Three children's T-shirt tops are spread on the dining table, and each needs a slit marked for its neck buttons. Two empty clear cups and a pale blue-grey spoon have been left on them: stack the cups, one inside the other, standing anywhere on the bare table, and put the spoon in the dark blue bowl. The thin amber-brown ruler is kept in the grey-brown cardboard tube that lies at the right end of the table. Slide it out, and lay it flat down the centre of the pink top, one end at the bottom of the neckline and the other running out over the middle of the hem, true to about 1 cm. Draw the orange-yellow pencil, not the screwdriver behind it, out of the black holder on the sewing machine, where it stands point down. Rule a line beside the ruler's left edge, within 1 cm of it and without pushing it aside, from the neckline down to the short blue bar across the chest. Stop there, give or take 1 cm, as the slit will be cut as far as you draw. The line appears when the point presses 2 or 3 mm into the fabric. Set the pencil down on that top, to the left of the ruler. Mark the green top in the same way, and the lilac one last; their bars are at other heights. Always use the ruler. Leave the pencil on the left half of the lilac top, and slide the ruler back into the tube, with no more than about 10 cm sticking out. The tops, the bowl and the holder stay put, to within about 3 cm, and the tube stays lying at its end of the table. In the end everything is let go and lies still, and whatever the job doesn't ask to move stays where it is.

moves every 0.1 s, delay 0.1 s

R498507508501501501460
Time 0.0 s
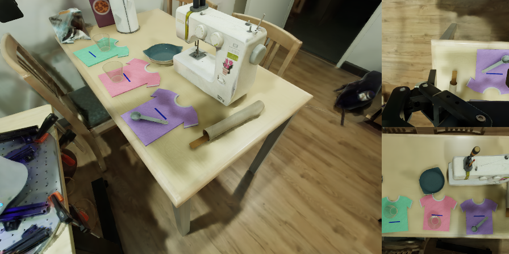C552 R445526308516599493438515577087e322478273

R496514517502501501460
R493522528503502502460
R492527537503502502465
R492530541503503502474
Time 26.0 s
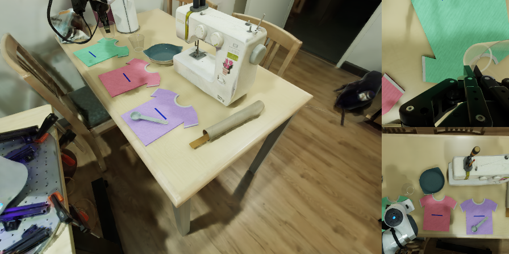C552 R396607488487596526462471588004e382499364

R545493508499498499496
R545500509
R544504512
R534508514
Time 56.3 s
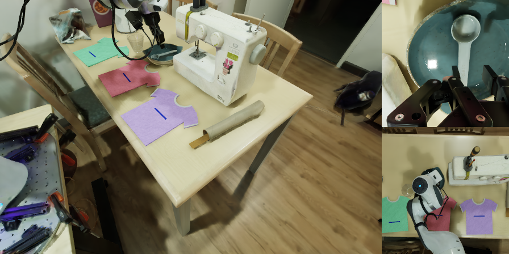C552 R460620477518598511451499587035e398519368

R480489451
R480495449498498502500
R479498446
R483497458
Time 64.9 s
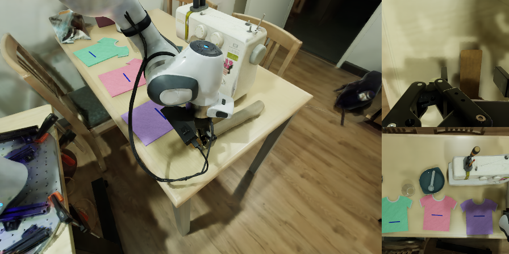C552 R505638340500600500444500583057e426491320

R499499499500500500460
R500500500500500500460
R500500500500500500467
R500500500500500500475
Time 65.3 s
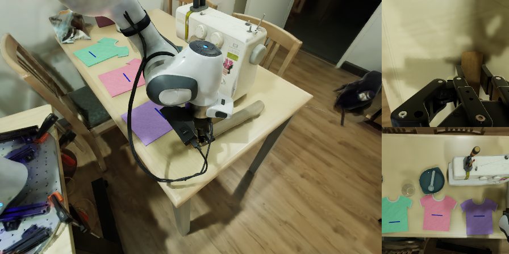C552 R505638340500600500444500583025e426490320

R500500500500500500475
R500500500500500500475
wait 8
R498495499
R496490498
R484487490
R472486483
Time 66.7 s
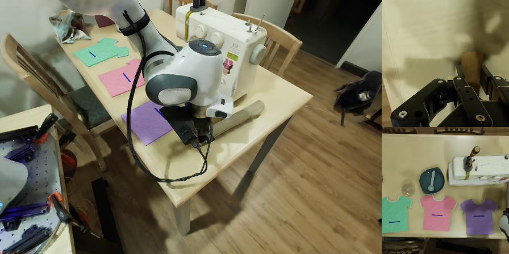C552 R505638340500600500444500583025e425490320

R474489485
R470492482
R466495479
R466497478
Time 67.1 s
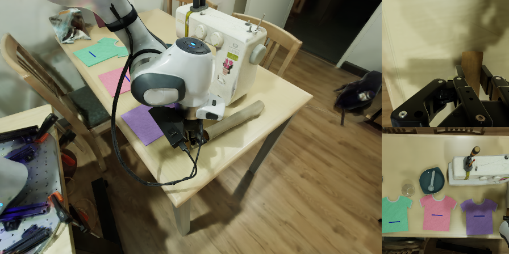C552 R498635336499600500445500584025e421485318

R462497475
R461496474
R464495476
R463495476
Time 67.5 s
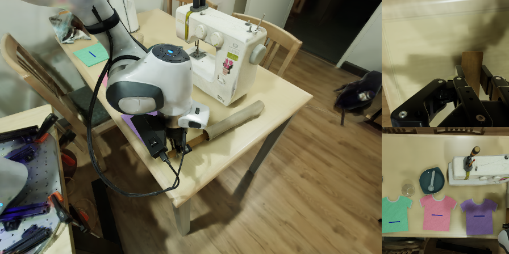C552 R486635328499600499445500583025e417480314

R462494476
R465495477
R464495477
R463495476
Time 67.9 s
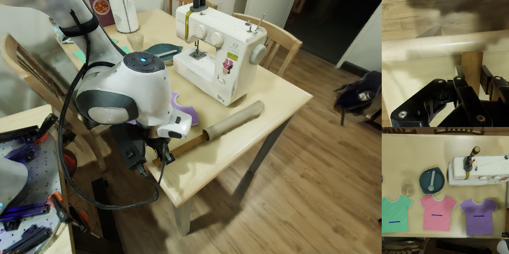C552 R476635321499600499445500583025e413476311

R466495478
R464494478
R466494479
R468494481
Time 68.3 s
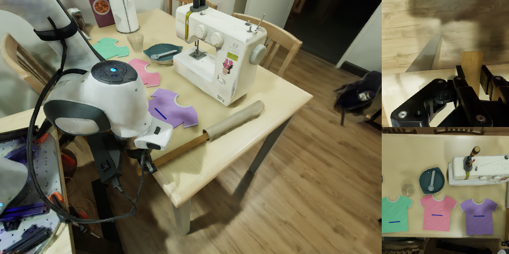C552 R464635313498600499445500583025e409473308

R478494487
R482495490
R486495492
R488496493
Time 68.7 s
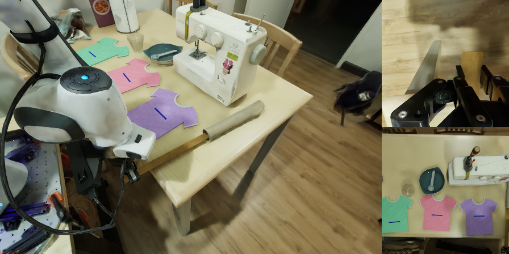C552 R455635307498600499445500584025e405470305

R490496493
R493496494
R495496495
R496497496
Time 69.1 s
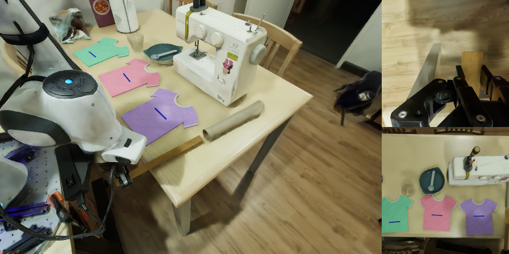C552 R450634304498600499445500583025e403469303

R497497496
R497497497
R499497497
R501497499
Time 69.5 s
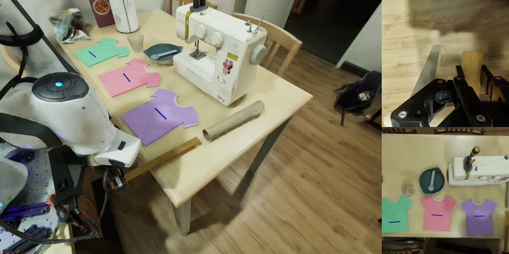C552 R447634303498600499445500583025e402469302

R503497500
R505497501
R506498502
R506498501
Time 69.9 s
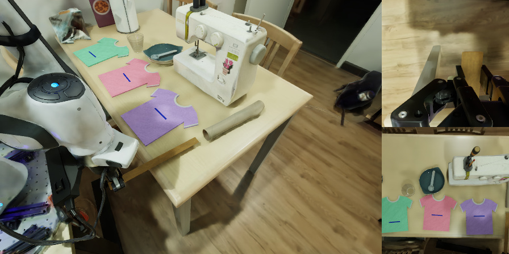C552 R446634302498600499445500583025e401468302

R505498501
R504499500
R503500500
R502500501
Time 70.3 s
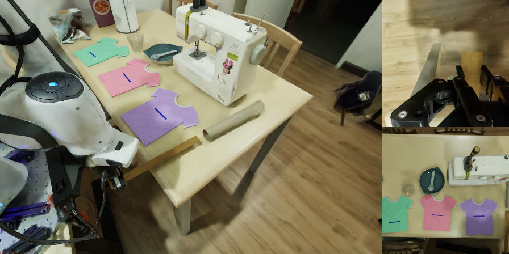C552 R447634302500600500444500583025e401468301

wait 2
R496499510
R491497519
R484495531
R477493541
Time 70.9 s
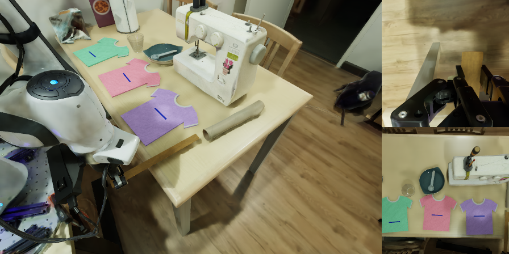C552 R447633305500600500443500582025e400468302

R472491545
R477492533
R479494532499501500490
R480495532
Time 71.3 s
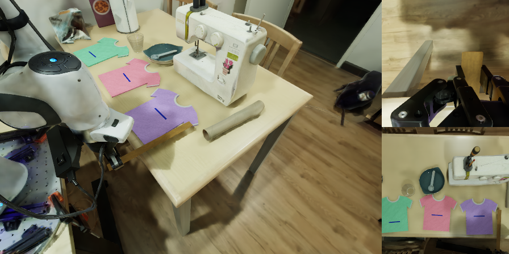C552 R442632316500600500442500582025e397467306

R479497538
R482498529
R482499530
R482499531
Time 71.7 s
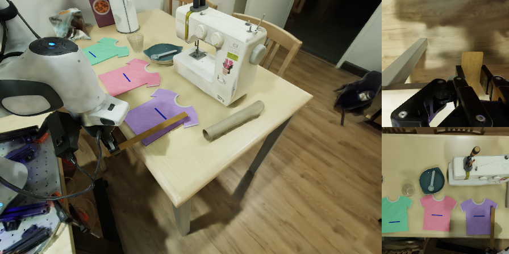C552 R438631328501600500442500581025e393466310

R480499537
R484499528
R484499530
R483500533
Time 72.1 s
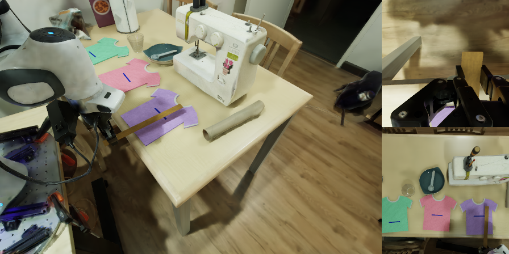C552 R433631338501600500442500581025e390466314

R481500539
R477501542
R474502543
R473503542
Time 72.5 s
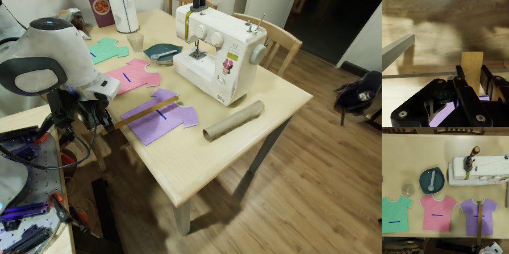C552 R429630348501600501442500582025e388466316

R471504541
R471505540498501502490
R470507540497501502490
R478508527497501502490
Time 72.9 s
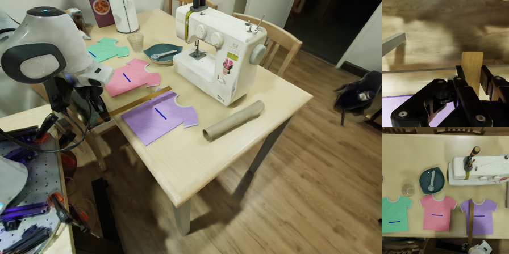C552 R421629361501600502442499582025e385466320

R478509527497501501490
R476509528497501501490
R472509534496501501490
R478509525496501501490
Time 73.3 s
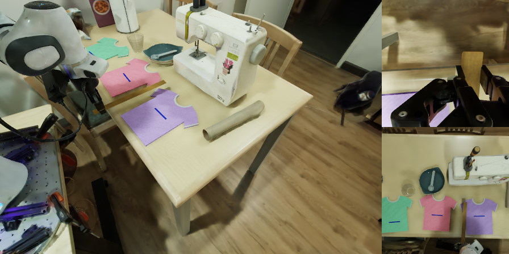C552 R414629372501600503442498581025e383467323

R477509527496501501490
R477509528496502501490
R474509533496502501490
R479509525496501501490
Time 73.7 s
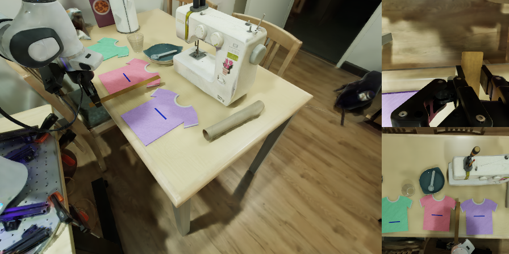C552 R407629381501600503442498581025e381468327

R478510526496501501490
R477510528496501501490
R474510533496501500490
R479510525496501500490
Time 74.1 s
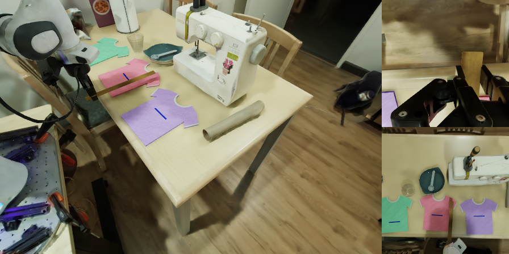C552 R400629390500600503441498581025e379469331

R478511527496501500490
R478511527496501500490
R478511529496501500490
R481511524496501499490
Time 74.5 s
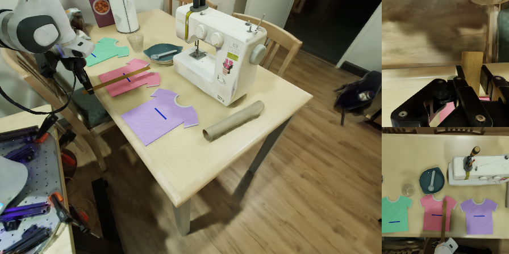C552 R393629399499600503441497581025e377471335

R483513520496501499490
R487515515496502499490
R489516513496502499490
R491516510496501499490
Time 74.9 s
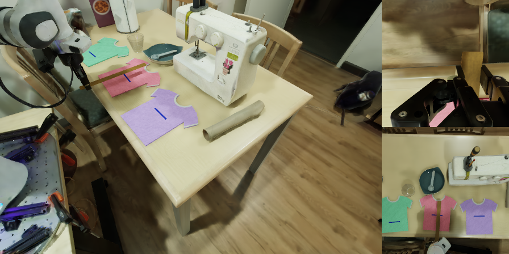C552 R388630406499600503441497581025e375473339

R494515507496501499490
R496515503496501499490
R498516500496501499490
R498518499496501499490
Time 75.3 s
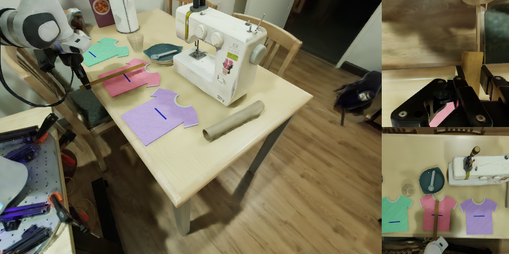C552 R387632409499600503441497581025e375475342

R498519498496501499490
R498519499497501499490
R498516499497501499490
R499513500
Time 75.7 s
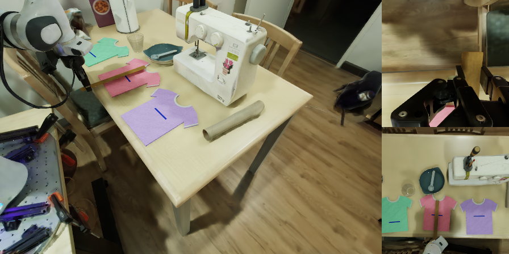C552 R386635408499600501441498581025e375476344

R499511501
R499509500
R499509500
R499509499
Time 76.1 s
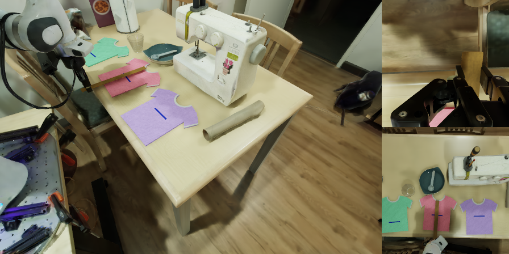C552 R386635409499600501441499581025e376477345

R499508499
R500506500
R501503500
R502501501
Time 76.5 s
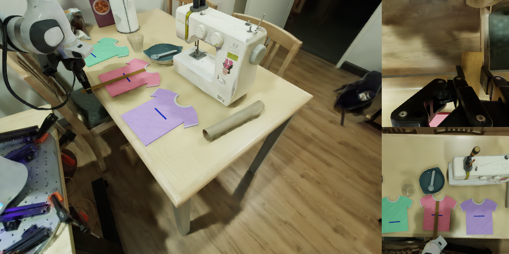C552 R386638408499600499442500581025e376478346

R502499500
R502499499
R501499499
hold
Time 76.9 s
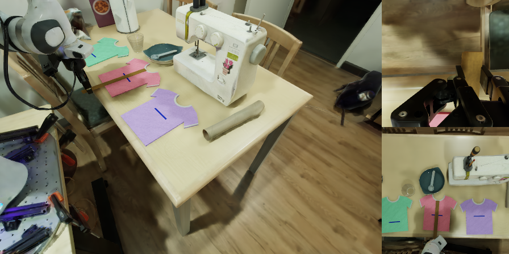C552 R386638409500600499442500581025e375479347

hold
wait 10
R500499499500500500521
R500499499500500500521
R500499499500500500521
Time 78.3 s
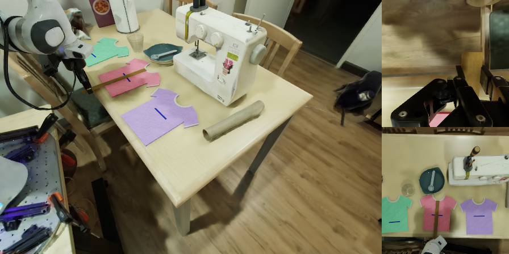C552 R386638409500600499442500581029e375479347

R500499499500500500514
R500499499500500500505
hold
hold
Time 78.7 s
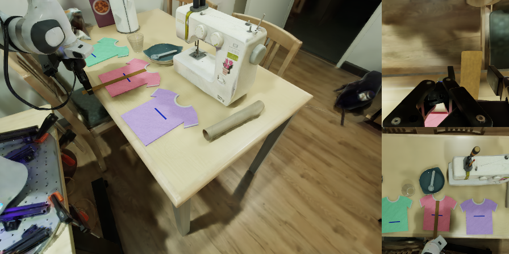C552 R386638409500600499442500581046e375478346

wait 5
R500490500
R500482500
R507465501500500499500
R514452501501499499500
R529444504502498498500
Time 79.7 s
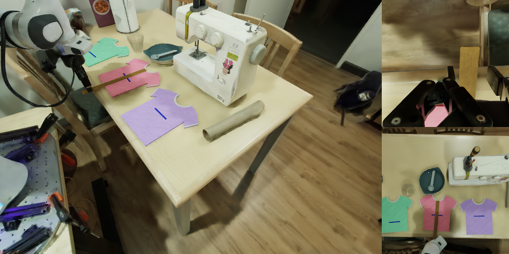C552 R387633409500600500442500581046e375476342

R541442504503497497500
R551443505503495496500
R555446505503495496500
R556448506503494496500
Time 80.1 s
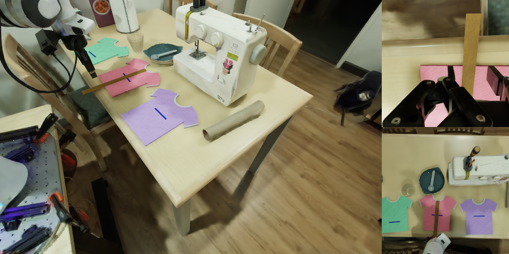C552 R399616412504600504441499581046e375469331

R555449509502494496500
R555449511502494496500
R555449513502494496500
R556450514503494495500
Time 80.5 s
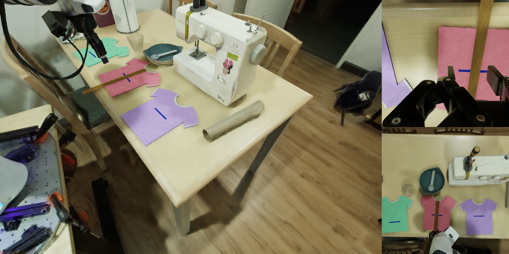C552 R415600414508599507438499578046e376465321

R557450514503494495500
R558452514504494494500
R559453515505494493500
R560454515506494491500
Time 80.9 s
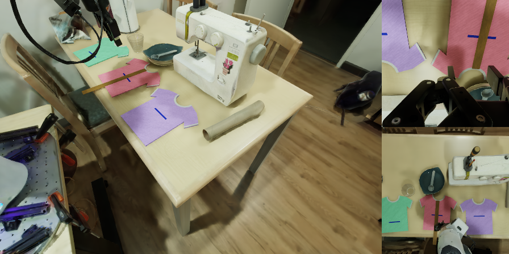C552 R431584417513598513435499576046e377464315

R561456515507494490500
R562457516509494488500
R564457518511494487500
R565459519513494485500
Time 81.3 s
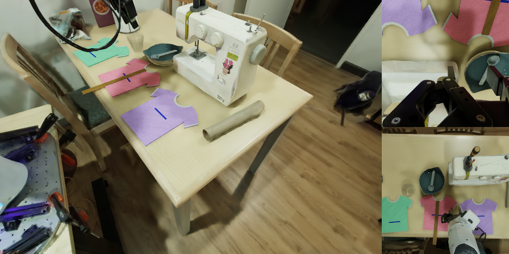C552 R447572419521596521433499574046e377463313

R567460519514495484500
R567461519514495483500
R568462520515495482500
R563468520513495483500
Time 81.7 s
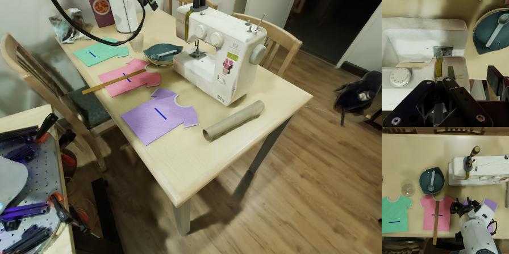C552 R465558423534587536430498572046e379463311

R558475521511496485500
R553480522510497488500
R551488529509497489500
R551494534508498489500
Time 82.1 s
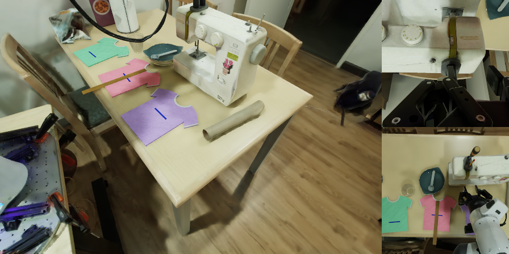C552 R480547426545576548428499569046e381464313

R542501533506498491500
R538507535505498493500
R534510534504499495500
R532509532503499496500
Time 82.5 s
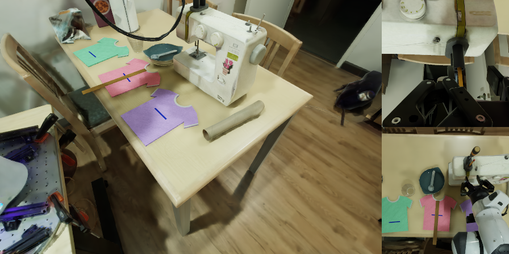C552 R490545432550568554427499568046e386467320

R529508528503499496500
R526507525502499497500
R524507522502499497500
R521506520
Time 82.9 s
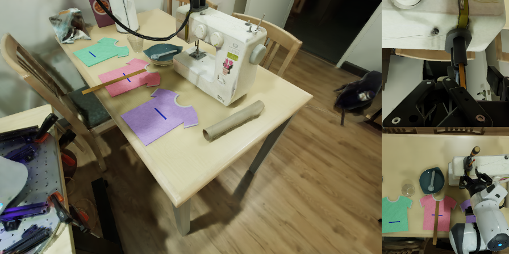C552 R495546438551566555427500568046e390470326

R520506519
R519506518
R519506518
R518506517
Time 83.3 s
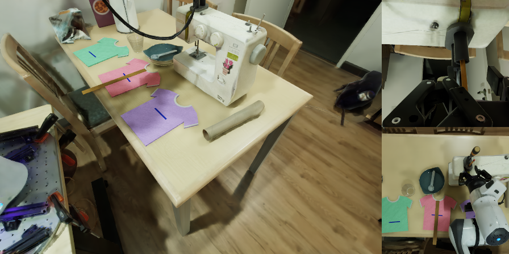C552 R498547440551565555427500568046e392471328

R516506515
R514507512
R512507510
R511506509
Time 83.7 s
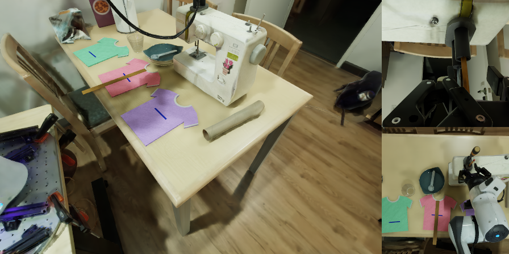C552 R500547442552565556427500568046e393473330

R510506509
R510506509
R509506508
R507504506
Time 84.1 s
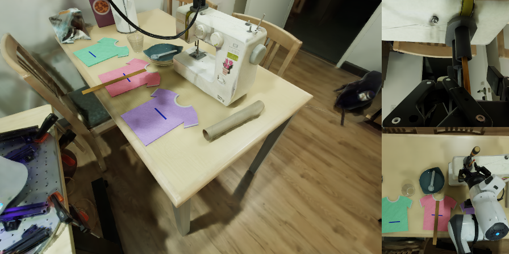C552 R500547443552565556427500568046e394473330

R504502504
R501499502
R499498500
R498497499
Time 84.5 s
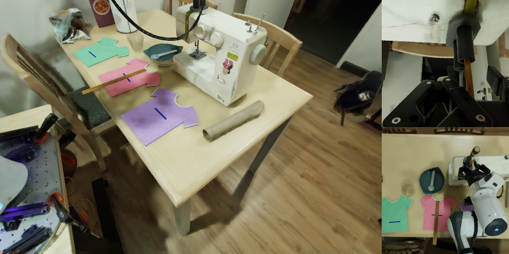C552 R503549445552565556426500568046e396475332

R498498498
R498499498
R498499498
R498499498
R498499498
R498499498
R498499498
R498499498
R498500498
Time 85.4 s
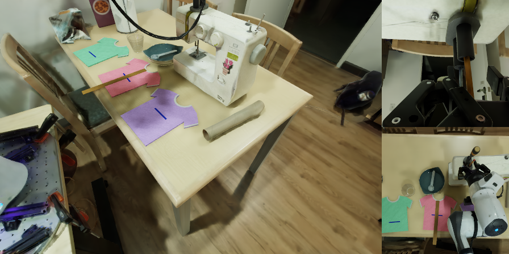C552 R503548445552564557426500567046e396475332

R498501498
R498501498
R498502498
R498501498
R499501499
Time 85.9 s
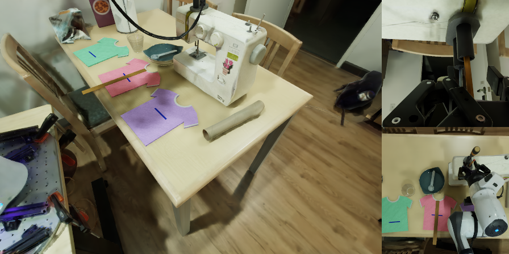C552 R502548445552564557426500568046e396475332

hold
hold
hold
R500500500500500500460
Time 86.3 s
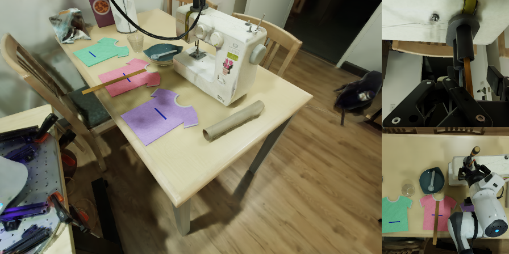C552 R502548444552564556426500568046e396475332

R500500500500500500460
R500500500500500500460
R500500500500500500466
R500500500500500500476
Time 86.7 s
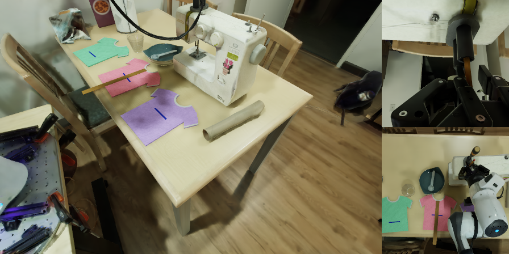C552 R502548444552564556426500568024e396475332

R500500500500500500485
R500500500500500500493
R500500500500500500493
R500500500500500500493
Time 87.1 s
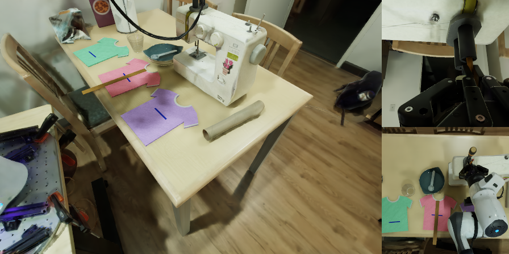C552 R502548444552564556426500568007e396475332

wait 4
R500496500
R500492500
R499484500
R499476499
R498471499
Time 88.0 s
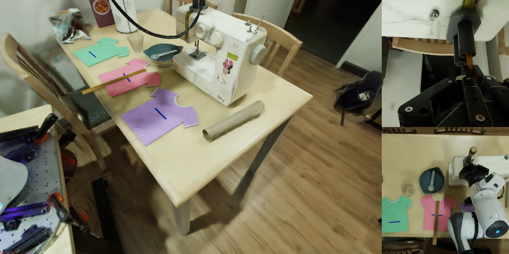C552 R502546444552564557426500568007e395474331

R498468499
R499467500
R500467500
R501477501
